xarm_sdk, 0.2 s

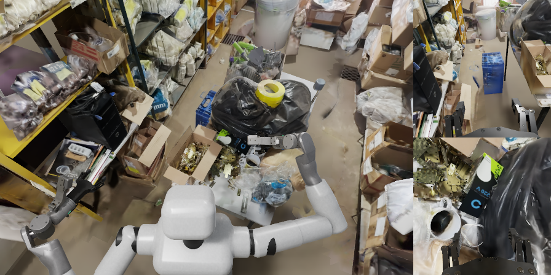R 465 -283 246, 48 38 -80, 86 1 52, 72. L 255 435 282, 89 -37 -25, -38 -92 -1, 72. Camera -138 -31 1199, 55 0 -84, 2 -100 2
right.set_servo_cartesian([465.5, -283.3, 246.0, 147.0, -18.6, 102.2])
right.set_gripper_position(849)
left.set_servo_cartesian([255.2, 434.8, 281.8, -178.5, -75.3, -24.0])
left.set_gripper_position(850)

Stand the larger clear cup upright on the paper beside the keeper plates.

right.set_servo_cartesian([468.7, -291.4, 241.1, 147.3, -13.9, 104.5])
right.set_gripper_position(850)
